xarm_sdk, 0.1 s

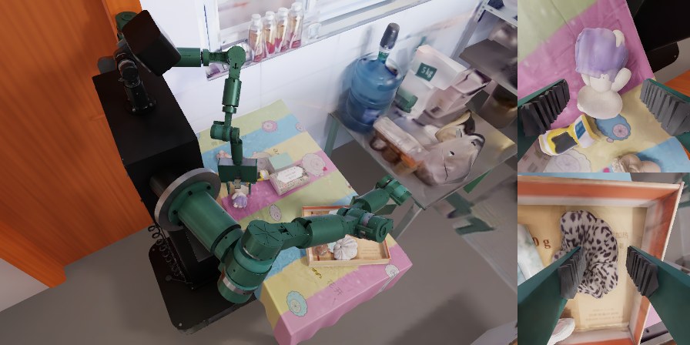R 595 -286 35, 9 4 -99, 90 -43 6, 45. L 202 56 50, -7 -15 -99, -87 50 -1, 79. Camera -75 -649 1230, 27 52 -81, 89 -46 0
right.set_servo_cartesian([595.1, -286.4, 34.7, 176.3, -4.5, 64.5])
right.set_gripper_position(482)
left.set_servo_cartesian([202.4, 55.5, 50.2, -179.4, -9.4, -120.0])
left.set_gripper_position(844)

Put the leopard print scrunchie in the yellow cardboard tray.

right.set_servo_cartesian([597.4, -283.7, 38.2, 176.1, -5.0, 64.6])
right.set_gripper_position(488)
left.set_gripper_position(850)
